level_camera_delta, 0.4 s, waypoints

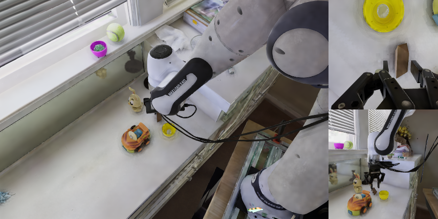R -6 788 466, 0 100 -1, -99 0 -11, 44. Camera 828, 1 86 52, 100 -1 0

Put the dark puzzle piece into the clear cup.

R492524503500500501501
